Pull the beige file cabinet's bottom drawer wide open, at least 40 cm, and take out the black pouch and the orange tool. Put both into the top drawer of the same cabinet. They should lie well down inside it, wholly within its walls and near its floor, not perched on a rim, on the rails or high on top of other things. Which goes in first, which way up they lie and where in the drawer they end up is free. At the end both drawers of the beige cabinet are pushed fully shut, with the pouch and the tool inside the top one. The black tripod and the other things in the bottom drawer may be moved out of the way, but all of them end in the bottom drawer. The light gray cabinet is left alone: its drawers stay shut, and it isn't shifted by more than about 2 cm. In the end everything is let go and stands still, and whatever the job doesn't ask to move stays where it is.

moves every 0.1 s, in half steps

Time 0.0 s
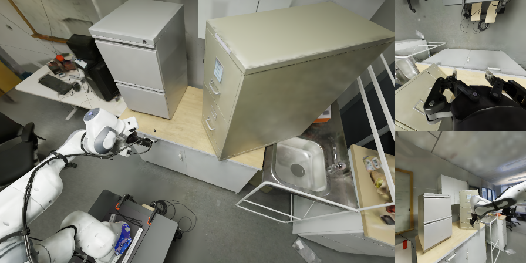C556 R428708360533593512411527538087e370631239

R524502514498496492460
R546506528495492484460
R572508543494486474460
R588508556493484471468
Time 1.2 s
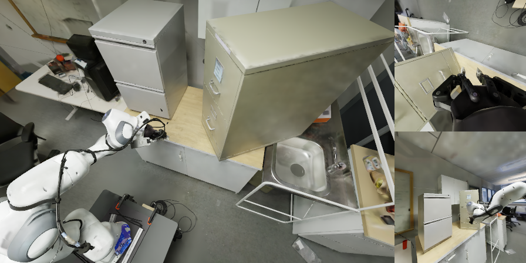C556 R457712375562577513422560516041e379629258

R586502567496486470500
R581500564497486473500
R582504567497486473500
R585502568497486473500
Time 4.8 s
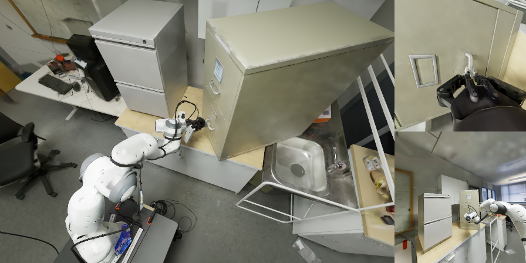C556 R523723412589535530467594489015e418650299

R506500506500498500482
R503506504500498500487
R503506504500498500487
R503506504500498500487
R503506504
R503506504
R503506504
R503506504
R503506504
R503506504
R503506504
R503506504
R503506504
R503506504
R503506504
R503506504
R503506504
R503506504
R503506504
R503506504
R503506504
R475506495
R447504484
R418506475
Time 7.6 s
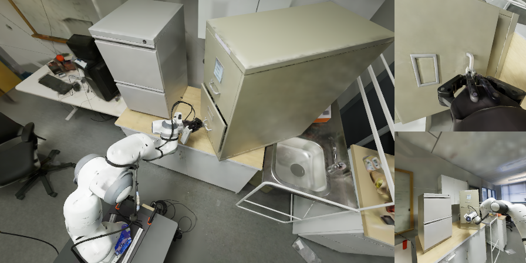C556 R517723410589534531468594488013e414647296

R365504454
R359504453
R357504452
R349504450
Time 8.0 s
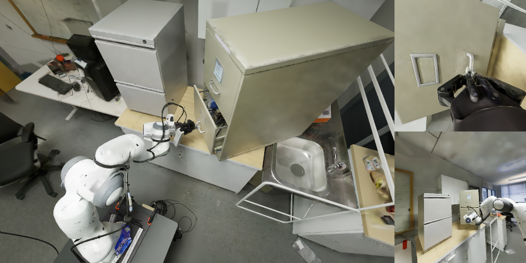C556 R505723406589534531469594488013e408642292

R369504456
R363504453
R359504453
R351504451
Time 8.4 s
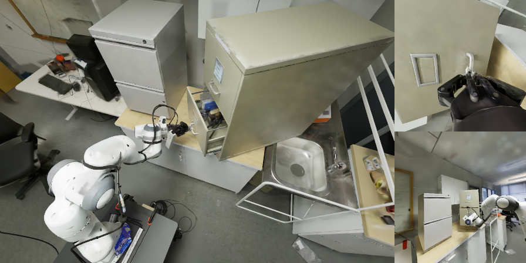C556 R494723402589534531469594488013e403638288

R367504455
R363502453
R359502453
R352502449
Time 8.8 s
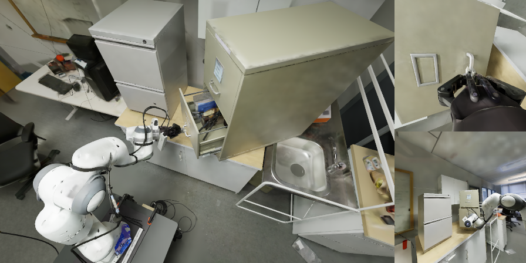C556 R483723398589534530468594487013e397635284

R369502456
R365502454
R362502452
R354502450
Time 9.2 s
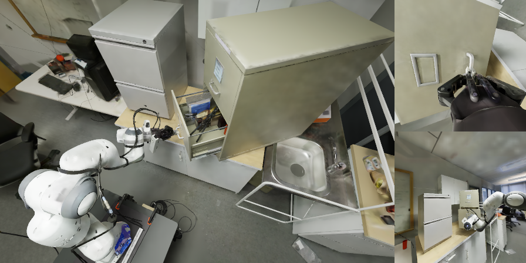C556 R471723395589534530468594487013e392633280

R371502455
R367502455
R363500453
R357500452
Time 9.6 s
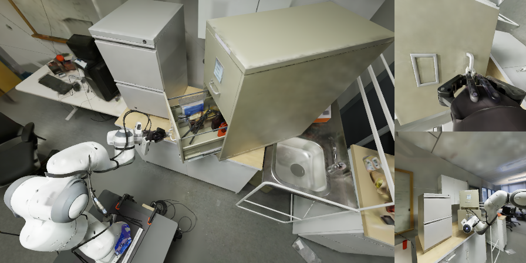C556 R460723391589535529468594487013e387631276

R375500457
R371500455
R367500455
R362500452
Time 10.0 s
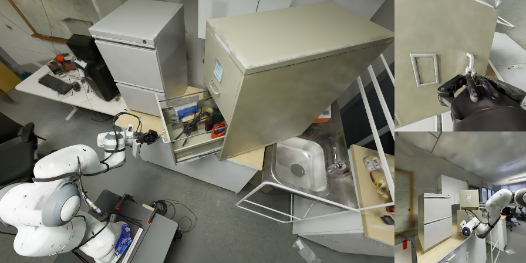C556 R448723387589535529468594487013e383630272

R378500459
R375500457
R371500455
R365500454
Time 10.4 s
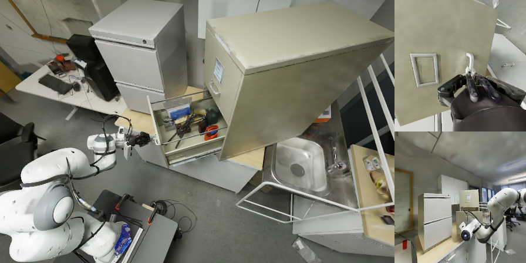C556 R436723383589535529468594487013e379629268

R381498459
R377498458
R375498457
R371498455
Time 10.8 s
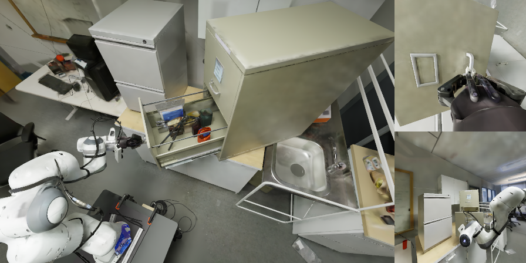C556 R425724379589535528467594487013e376629264

R386498462
R391498462504496500490
R400498465504496500490
R407498469504496500490
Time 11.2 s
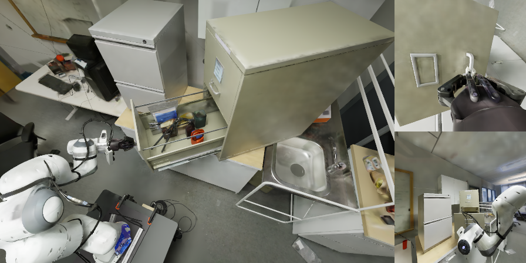C556 R415724375589535528467594487013e374629262

R415498471504498500490
R427498475504498500490
R433498476504496500490
R438498479504496500490
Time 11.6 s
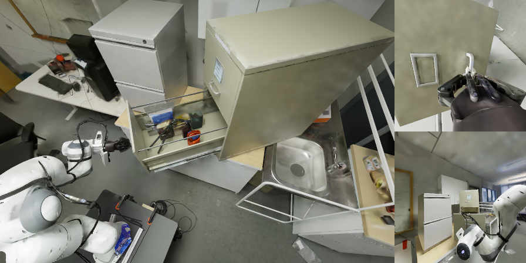C556 R409724374589535528467594487013e373629261

R441498478504496500490
R438498479504498500490
R437498478504498500490
R437498478504498500490
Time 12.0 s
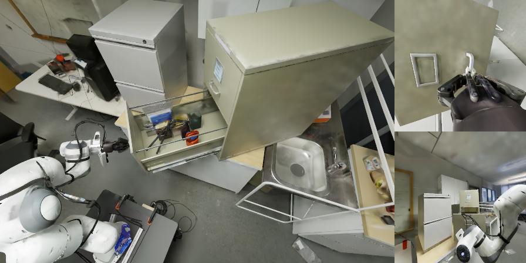C556 R407724373589535528468594487013e372629261

R443498479504498500529
R448498482504498500529
R454498484504498500528
R478498478504502500519
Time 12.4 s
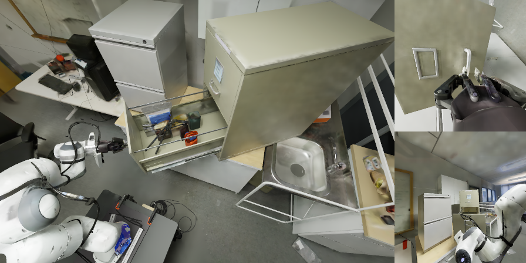C556 R400723374588535533468594486036e371629261

R499498474504506500510
R506498473503508499500
R506496476503506499500
R507494479502506497500
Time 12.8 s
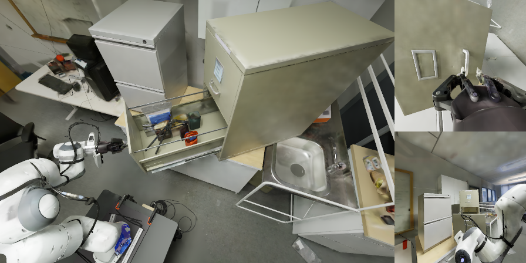C556 R400724372588536531466593488041e371629260

R505494482
R502494488
R499496493
R499498497
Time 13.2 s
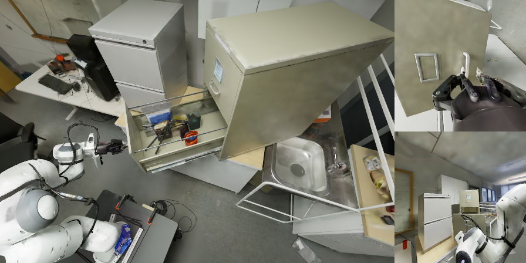C556 R400723370589534530467594489041e371629259

hold
hold
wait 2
R490482497503500504500
R480464491504502505500
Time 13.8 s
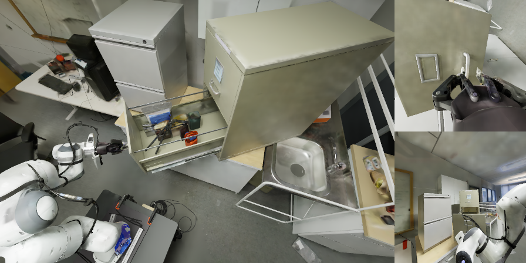C556 R400723370589535530467594489041e371629258

R479440484514510512500
R481422480521514519500
R490412481530520524500
R499410481534522526500
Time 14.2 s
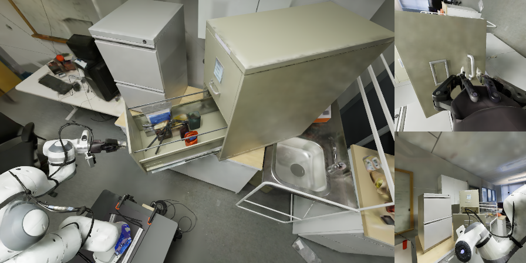C556 R397713366588539526459591503041e369630248

R504414484536524529500
R508422486536524529500
R509426489538526530500
R509428489538526530500
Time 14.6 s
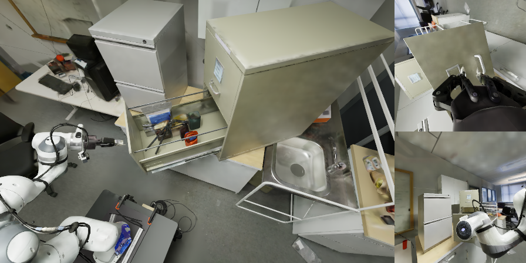C556 R398701362586546523449582526041e368632238

R508428491538526530500
R508426491536526529500
R510424490536528529500
R512424491536530529500
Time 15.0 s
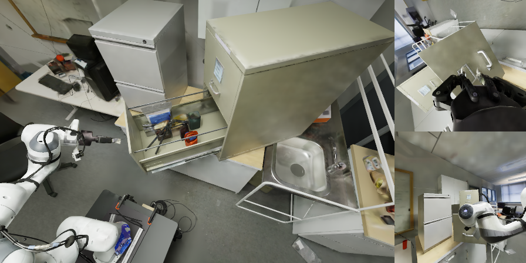C556 R398691359581555521443566549041e367634230

R514424492537530528500
R517424494535530527500
R521424496535532527500
R525422496534532528500
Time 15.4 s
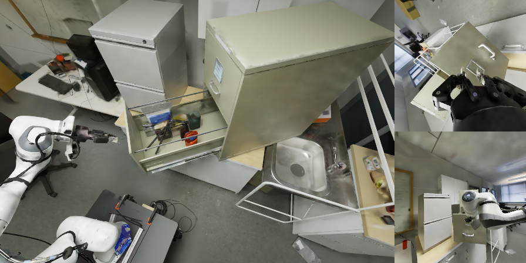C556 R399680357576561520444547568041e367636225

R531422499534532528500
R537422500534532528500
R546424503534534528540
R553424504534534528540
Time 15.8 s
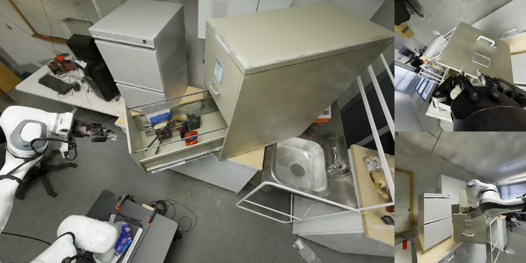C556 R403670355570568521451525583049e366637223

R564430508533534528540
R572434511532534529533
R579444514532534529524
R584452517532536529514
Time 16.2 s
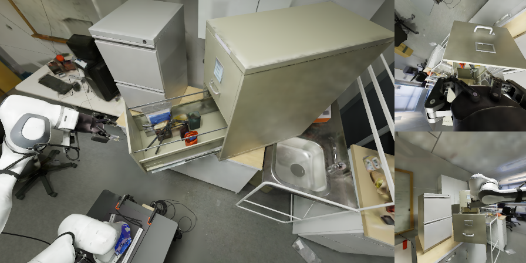C556 R412661354563574521464504593085e366637223

R586464523532536529505
R587474528530536528500
R591484535530536528500
R592490536530538528500
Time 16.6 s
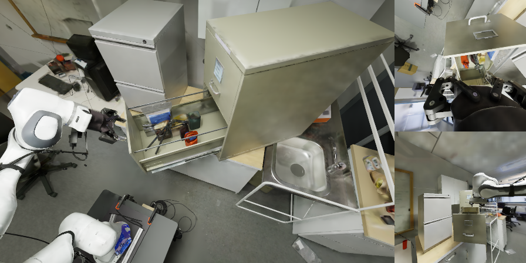C556 R422658354556580522483486597088e366636226

R594494537527538529500
R594496537527538529500
R596498538527540529500
R597500536527540529500
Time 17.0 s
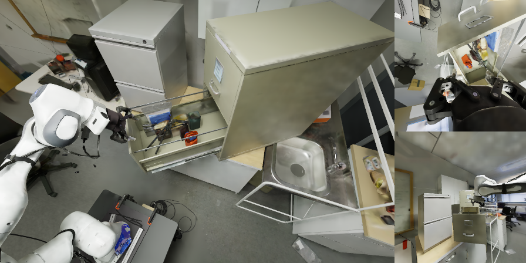C556 R433659356548585522505472596088e367634230

R597502536526540528500
R598502534526540528500
R600502535526542528500
R600502535526542528500
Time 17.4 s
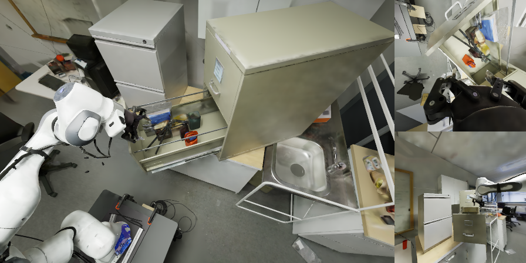C556 R444661357539589524529464588088e370632235

R602502534523542529500
R602504534523542529500
R604504535523542529500
R607506535523542529500
